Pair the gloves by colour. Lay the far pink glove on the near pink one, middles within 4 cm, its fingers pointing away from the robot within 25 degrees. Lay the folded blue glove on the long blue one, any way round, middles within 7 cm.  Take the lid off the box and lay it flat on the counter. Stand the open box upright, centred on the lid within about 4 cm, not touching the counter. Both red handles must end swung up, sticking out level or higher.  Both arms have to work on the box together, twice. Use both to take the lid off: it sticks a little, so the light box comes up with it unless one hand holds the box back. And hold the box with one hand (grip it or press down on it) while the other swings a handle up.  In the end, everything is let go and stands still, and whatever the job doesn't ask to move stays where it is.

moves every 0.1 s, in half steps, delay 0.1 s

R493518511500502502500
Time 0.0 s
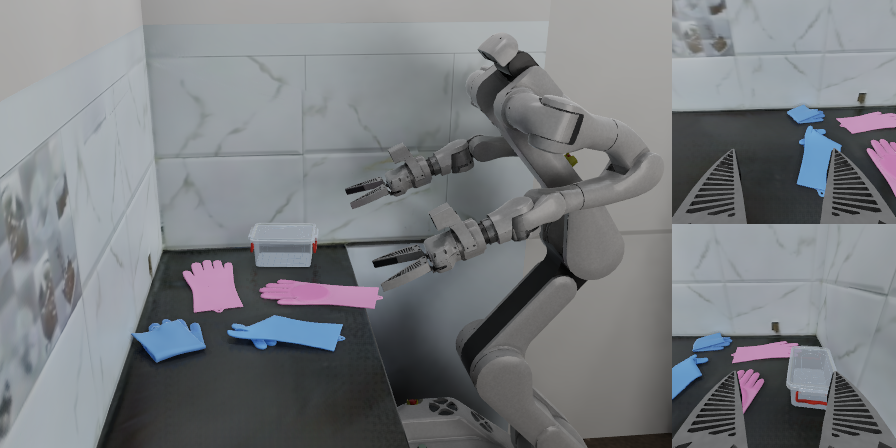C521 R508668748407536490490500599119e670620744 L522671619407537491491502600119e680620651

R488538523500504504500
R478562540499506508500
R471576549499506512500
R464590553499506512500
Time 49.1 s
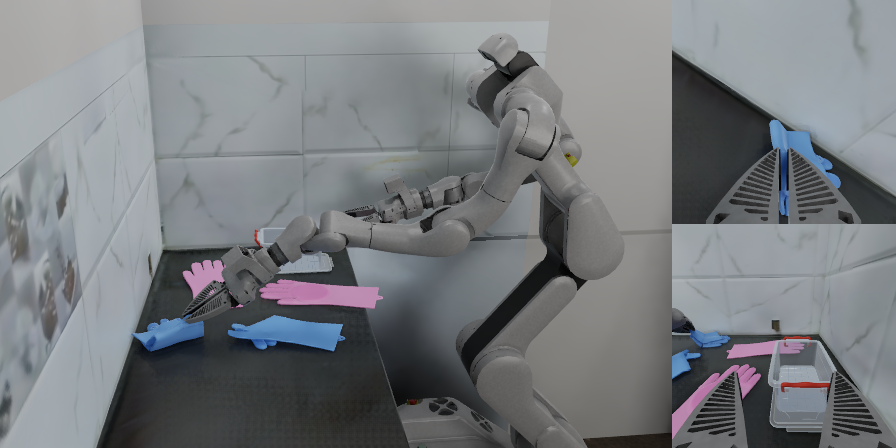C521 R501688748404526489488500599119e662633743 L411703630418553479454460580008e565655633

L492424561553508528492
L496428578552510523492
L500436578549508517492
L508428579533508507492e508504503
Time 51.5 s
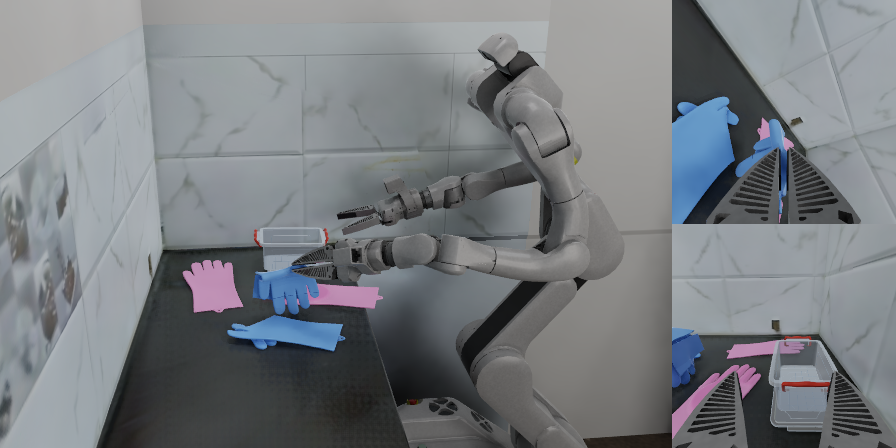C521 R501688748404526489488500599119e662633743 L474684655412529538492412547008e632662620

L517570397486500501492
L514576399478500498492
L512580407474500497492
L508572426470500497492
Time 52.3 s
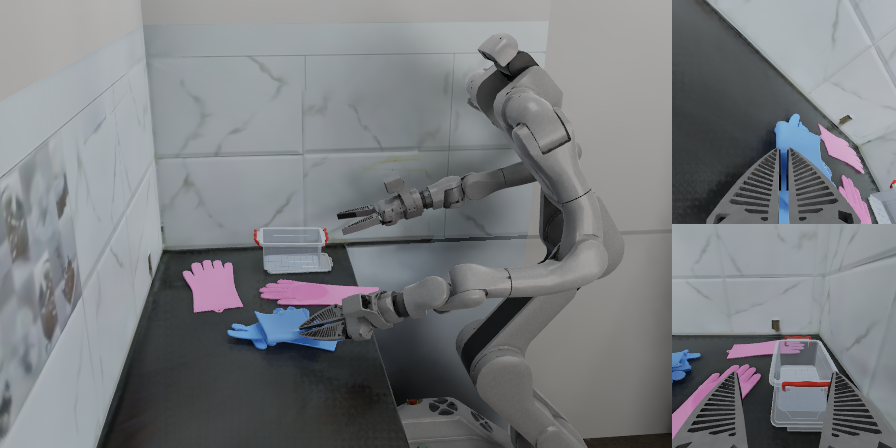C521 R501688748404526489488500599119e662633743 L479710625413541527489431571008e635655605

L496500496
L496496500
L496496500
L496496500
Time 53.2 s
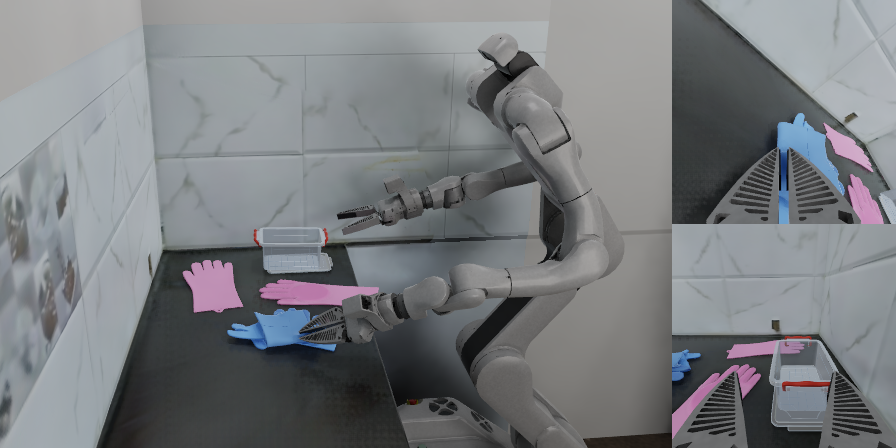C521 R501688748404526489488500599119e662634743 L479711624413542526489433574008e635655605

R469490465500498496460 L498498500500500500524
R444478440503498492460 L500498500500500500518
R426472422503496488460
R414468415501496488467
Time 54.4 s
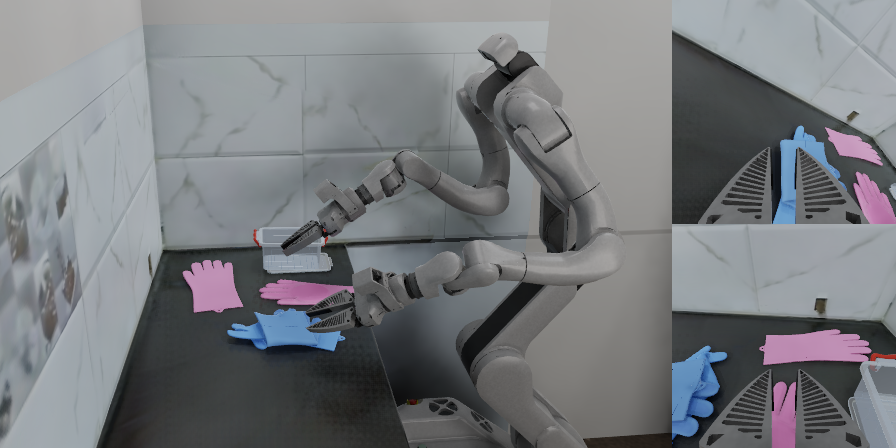C521 R462693703420557482478500598031e608662727 L485695614412544519495452588031e643648599

R415536425504492482500 L540424480443512508500
R430530435504494484500 L534438485451510507500
R441524448503494486500 L529450491461508506500e530460483
R456516463503496490500 L521464492474506503500
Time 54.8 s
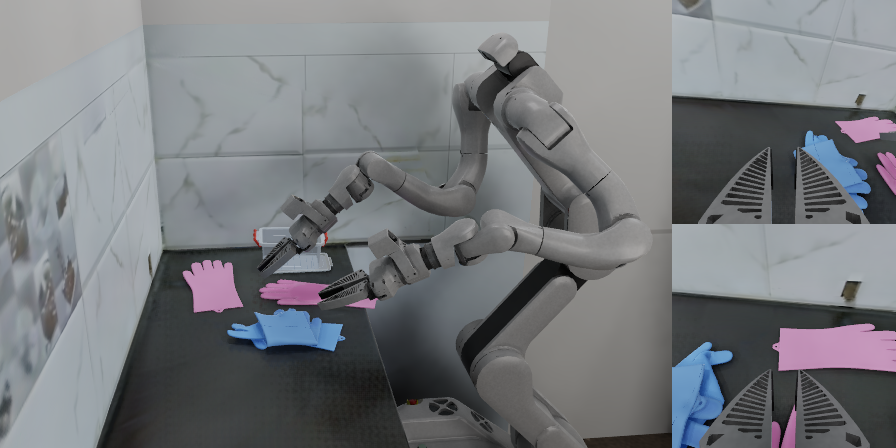C521 R448702689429568480473500596031e585659719 L491681609410544508503489599031e651638593

R467510472501498494500 L515474495482504502500
R484504484 L508490499490502501500
R490496495e489500507 L504500500
R494494499e493504509
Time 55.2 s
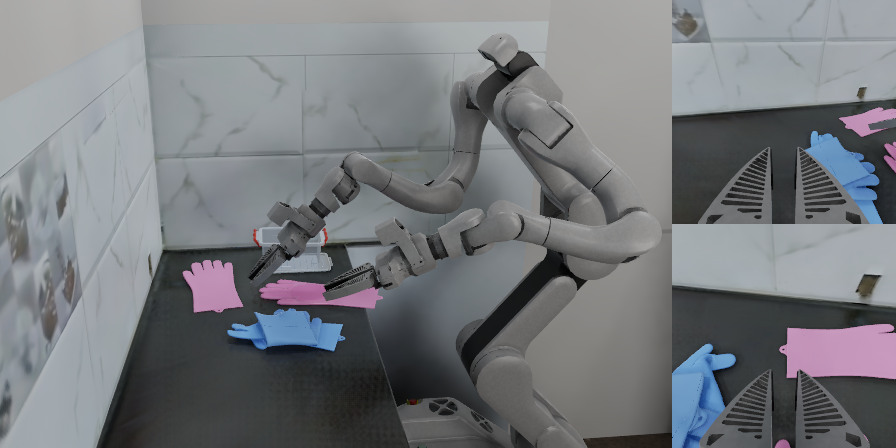C521 R443705684433571479471501596031e576656716 L494676608410543505505500600031e654634591

R493496507
R496496502
R496496500
hold
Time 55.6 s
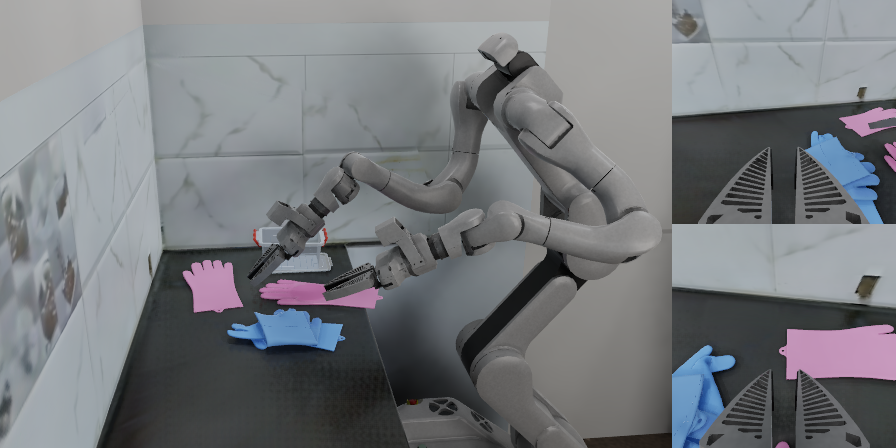C521 R443704685432571480471500596031e576657717 L494676608410543505505500600031e654634591

hold
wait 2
R482514496
R463528490
R443540490
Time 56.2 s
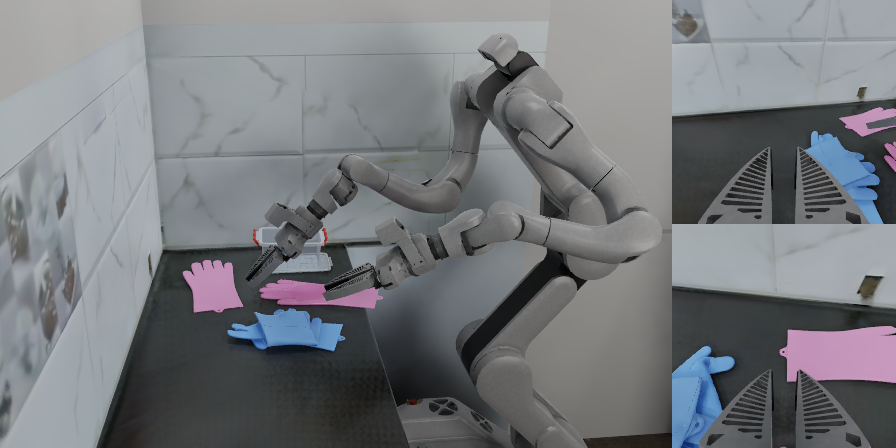C521 R440706684433571480471500596031e574656717 L494676608410543505505500600031e654634591

R435544485500502500500
R443536486
R455528485498502502500e463488508
R475526493e478500516
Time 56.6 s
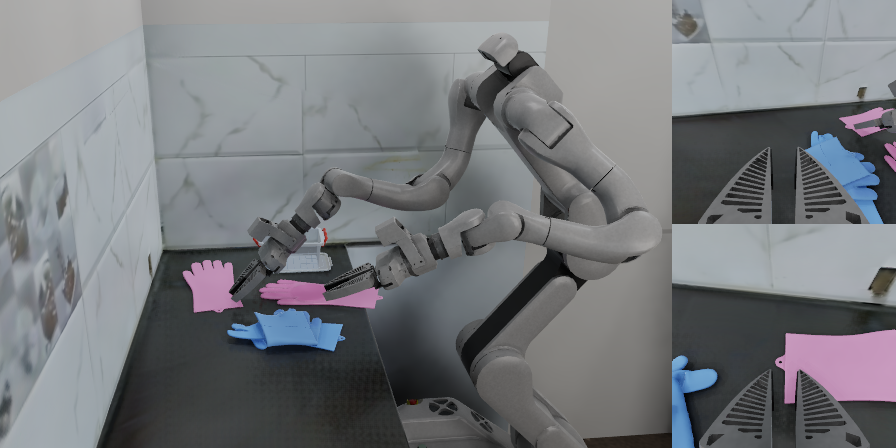C521 R430715681433571480472500596031e566653716 L494676608410543505505500600031e654634591

R487528507
R496524504
R498520500
R500512500
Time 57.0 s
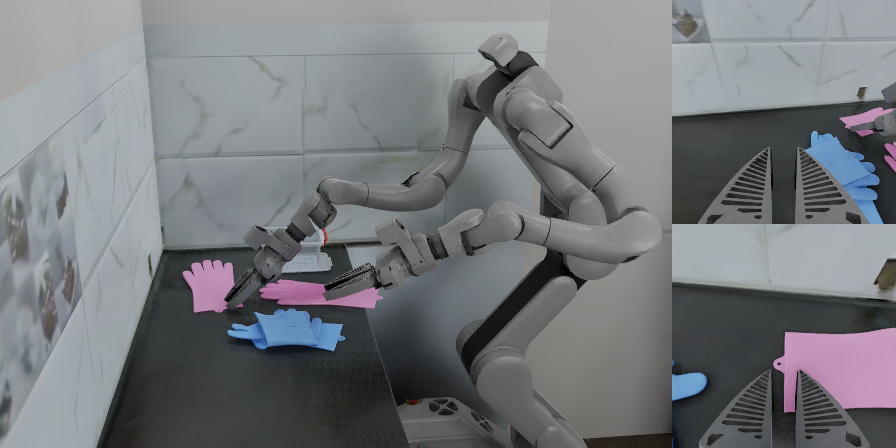C521 R427720681432570481473500596031e564653718 L494676608410543505505500600031e654634591

R502506500e497504510
R504506500
R502504500
R502504500
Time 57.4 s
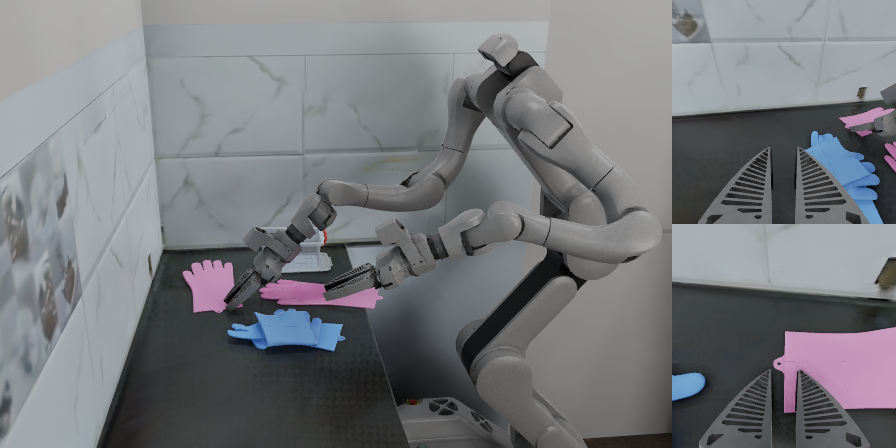C521 R427721681431570480473500596031e564653719 L494676608410543505505500600031e654634591

R504504500
R504506500
R504506500
R504504500
R504504500
R502504500
R502504500
R502504500
R502504500500500498468
R502504500500500498468
R505504494500500498488
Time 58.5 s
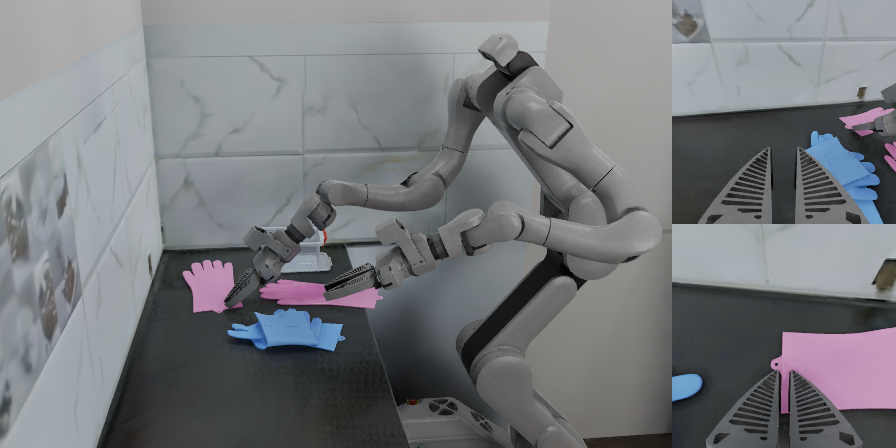C521 R426720682431570481473499596010e563653719 L494676608410543505505500600031e654634591

R505502494500500500492
R505502494500498500492
R505502494500498500492
R502502496
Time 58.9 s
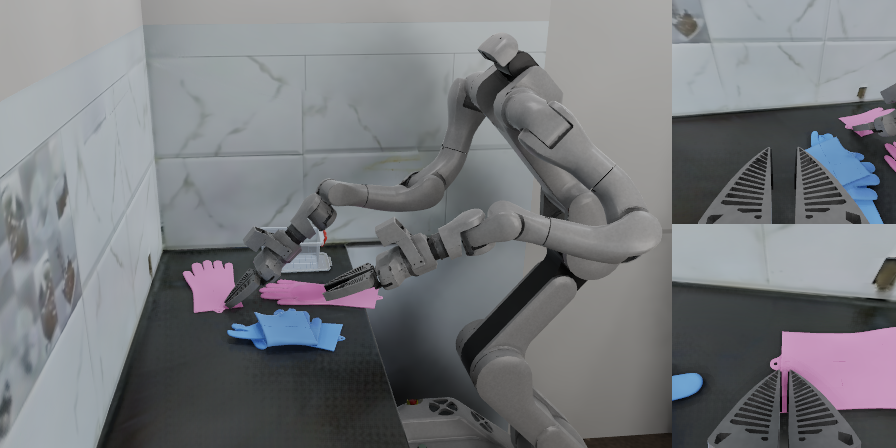C521 R426721682431570482473499596008e564653719 L494676608410543505505500600031e654634591

R502502496
R502502496
R502502496
R502502496
R502502496
R502502496
R502502496
R502502496
R502502496
R502502496
R502502496
R502502496
R506478503502494502492
R511454509504490504492
R517422526507484511492
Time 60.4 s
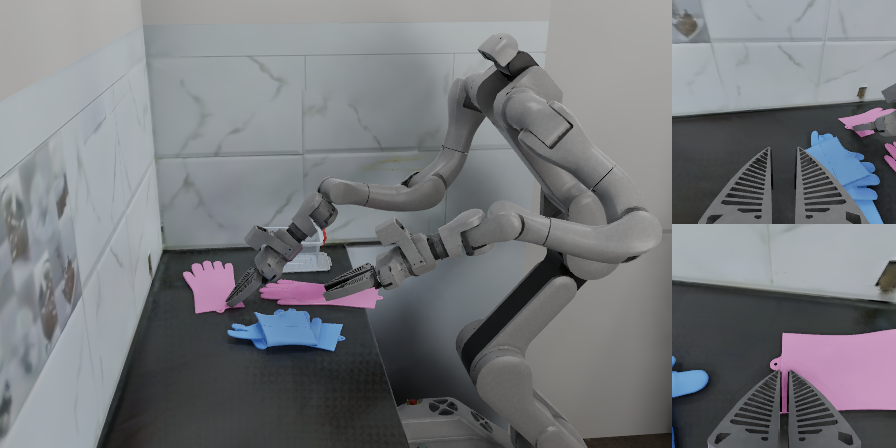C521 R428718681432570480470499595008e565655721 L494676608410543505505500600031e654634591

R524402537511478515492
R528414541511478515492
R530428541509480515492
R525450531507484511492
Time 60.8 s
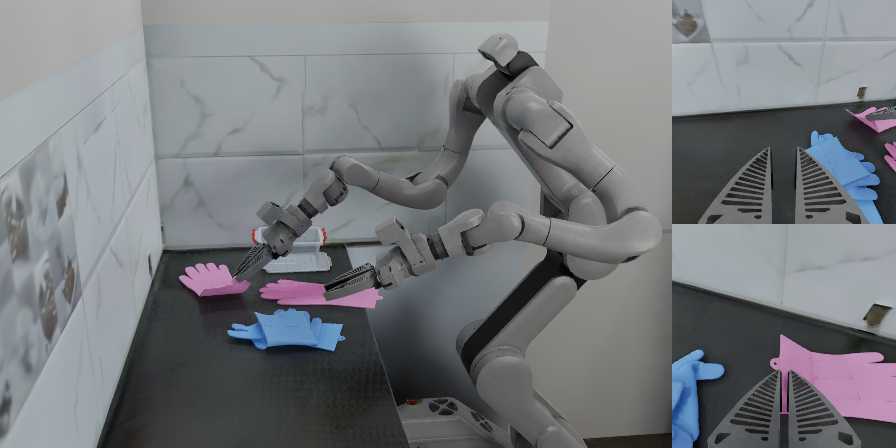C521 R434701686429565473457490590008e568660733 L494676608410543505505500600031e654634591

R520466520505488509492
R511480509501494506492
R504492502
R498494496
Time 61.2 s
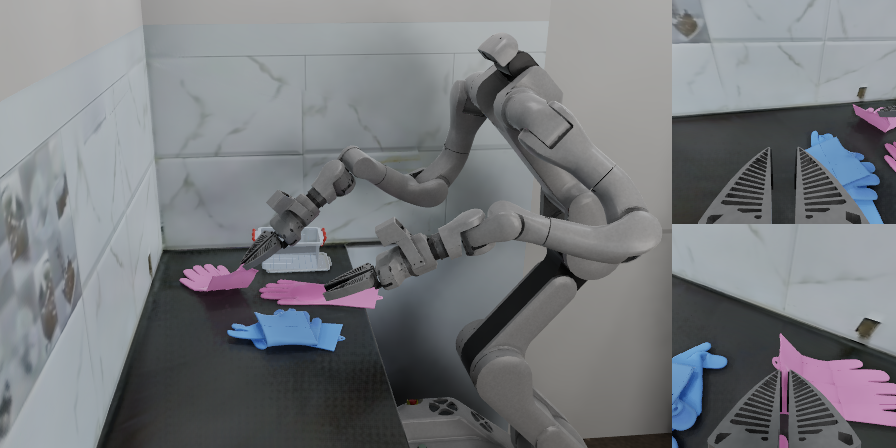C521 R438697690428563470451486586008e570663742 L494676608410543505505500600031e654634591

R496490496e493498507
R496490496e493498507
R490486501
R492488499
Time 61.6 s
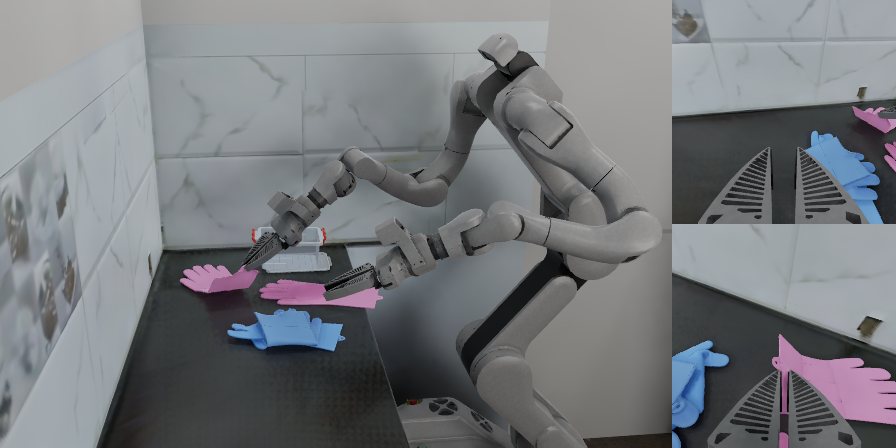C521 R438697690429563469451486586008e570663743 L494676608410543505505500600031e654634591

R496492500
R498496500
hold
hold
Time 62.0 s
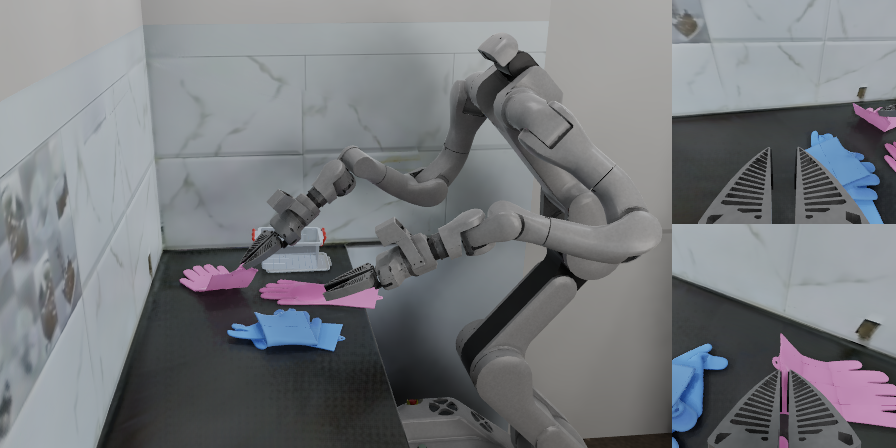C521 R437696690428562469451486586008e570663743 L494676608410543505505500600031e654634591

hold
R500498498e498500500
R500494496500498500492e500500496
R501490494500496502492e505502490
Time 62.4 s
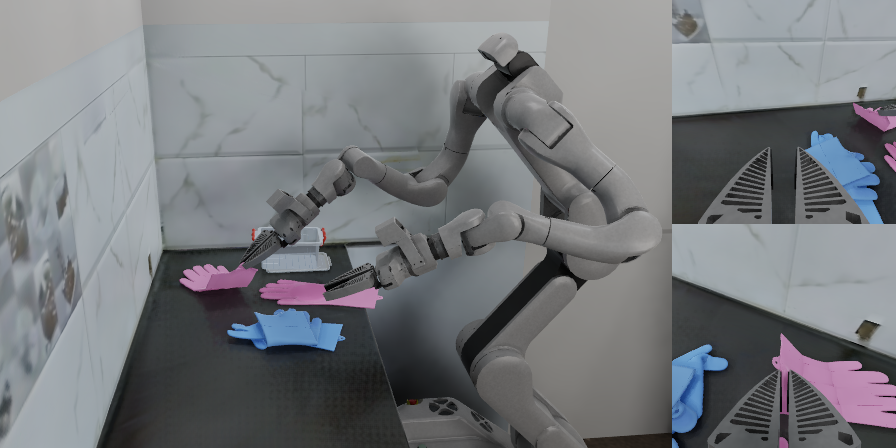C521 R437695690428562469451486586008e570663743 L494676608410543505505500600031e654634591

R503486492500496504492e514502485
R505484492500496504492e518504482
R509482493500494504492e522504478
R511480495500494504492e525504476
